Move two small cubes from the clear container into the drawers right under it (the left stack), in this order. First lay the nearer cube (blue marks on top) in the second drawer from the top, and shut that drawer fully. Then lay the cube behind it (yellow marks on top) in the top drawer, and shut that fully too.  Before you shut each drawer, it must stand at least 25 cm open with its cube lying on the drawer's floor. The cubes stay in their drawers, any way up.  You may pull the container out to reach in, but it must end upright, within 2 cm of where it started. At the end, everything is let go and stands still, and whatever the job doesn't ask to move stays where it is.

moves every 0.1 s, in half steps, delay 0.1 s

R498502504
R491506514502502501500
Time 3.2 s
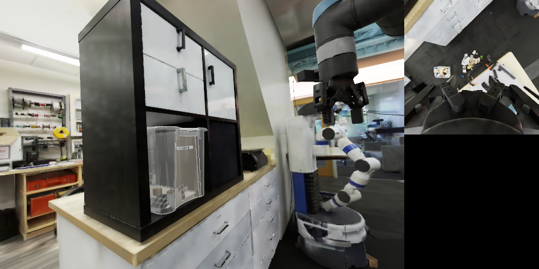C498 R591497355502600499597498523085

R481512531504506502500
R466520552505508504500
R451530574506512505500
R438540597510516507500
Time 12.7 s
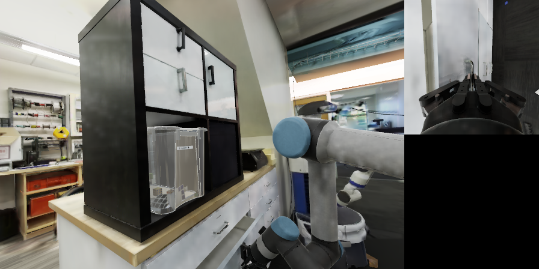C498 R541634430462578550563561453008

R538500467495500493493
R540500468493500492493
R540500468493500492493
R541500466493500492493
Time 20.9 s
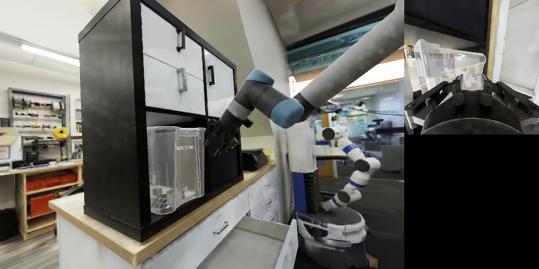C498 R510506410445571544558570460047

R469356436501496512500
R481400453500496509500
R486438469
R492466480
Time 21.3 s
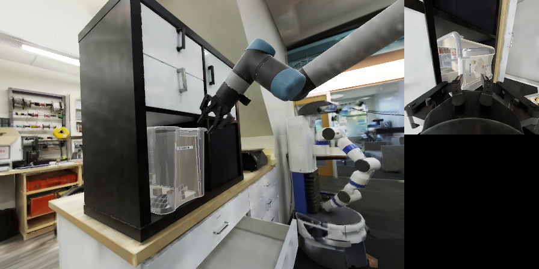C498 R506487403440568543555574461047

R494484488
R496492494
R497496496
R497498496
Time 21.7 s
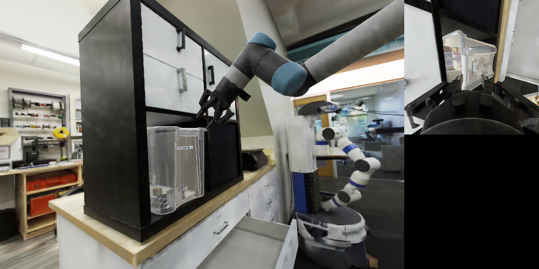C498 R506484401439567543555574461047

hold
hold
hold
hold
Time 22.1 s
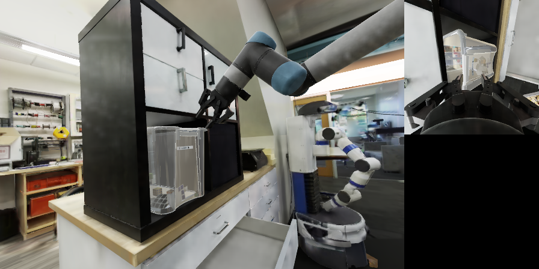C498 R505484401439567542555574461047

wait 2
R489502508497502496500
R480504515496502494500
R471504519494502490500
R465506523493504488500
R461508526491504487500
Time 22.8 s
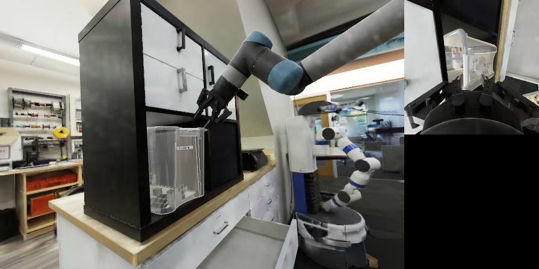C498 R503483402441569542556573460047

R462508524491504487500
R461510526491502487500
R462512524491502487500
R462518524492502489500
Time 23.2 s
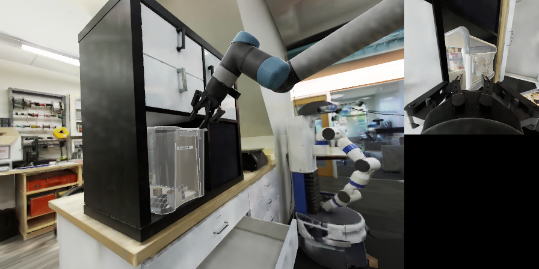C498 R499484405445573540559568457047

R464522525494502490500
R466530524496502494500
R469534523
R473536518
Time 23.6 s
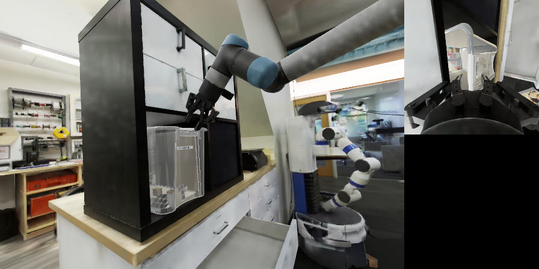C498 R495485407448576539561565455047

R476536517
R482528514
R487522509
R490518506498500499460
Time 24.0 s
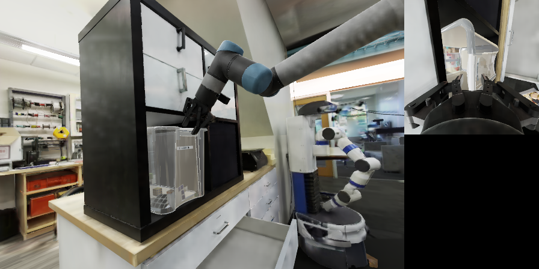C498 R492489409449576539561565454047

R493516505498500499460
R496512505498500499460
R496510503
R496508503500500500461
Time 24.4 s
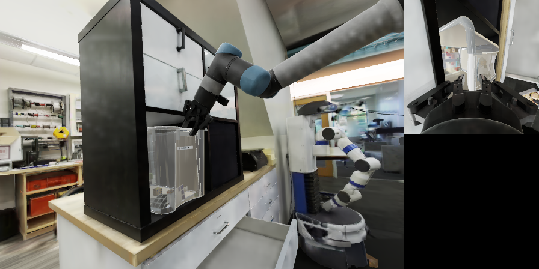C498 R491490410449577539561564454032

R499508502500500500476
R499508502500500500485
R499508502500500500485
R504506497498500499485
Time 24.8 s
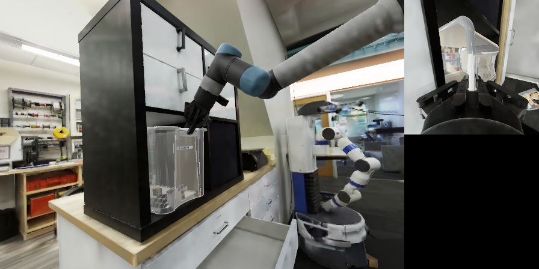C498 R491490410448576539561565454015

R510506494
R520504487
R527504480
R535504475
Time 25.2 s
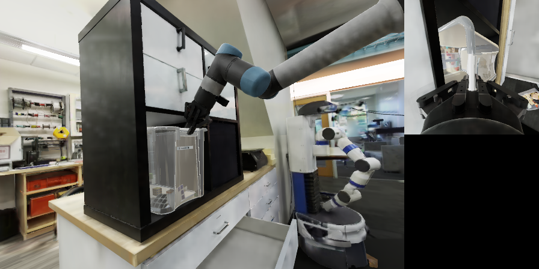C498 R491490410448576539561565454015

R540504473
R543504472
R544502473
R544502473
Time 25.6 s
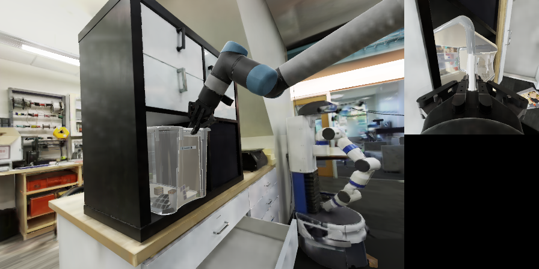C498 R495491407448577538561564454015

R544502473
R545500471
R547500472
R547498472
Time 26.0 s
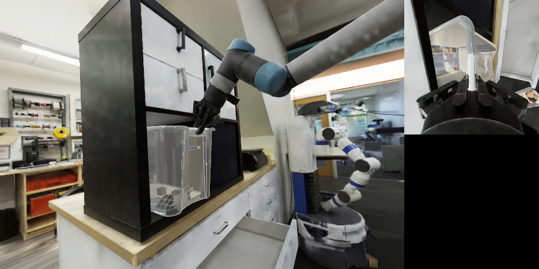C498 R500491403449577538561564454015

R547498472
R547498472
R542498474
R542496474
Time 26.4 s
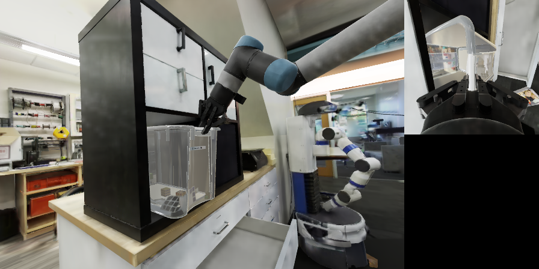C498 R505491400449577538562564454015

R542496474
R544496473
R544496473
R547494472
